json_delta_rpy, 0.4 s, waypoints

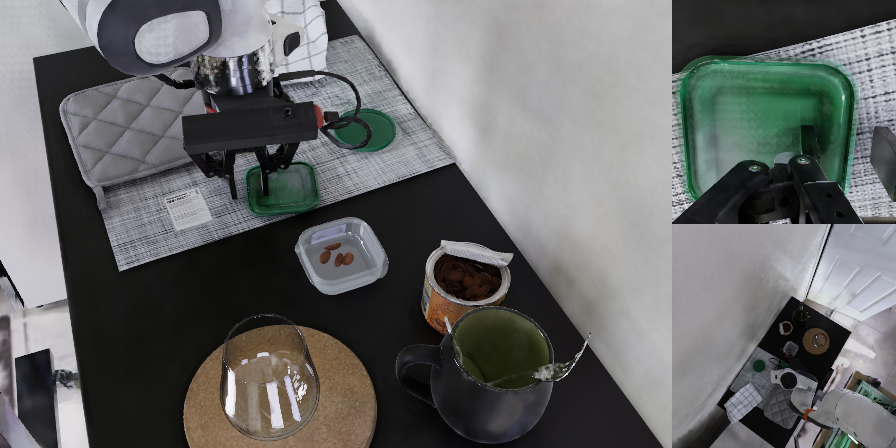R 512 -7 17, 0 1 -100, -98 18 0, 31. Camera 403 -628 621, 23 64 -73, 94 -34 0

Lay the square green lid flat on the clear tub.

{"arm": {"position": {"x": -0.6, "y": -0.3, "z": 0.9}, "rotation": {"roll": -0.2, "pitch": 0.0, "yaw": 0.0}, "grip": 0.00}}
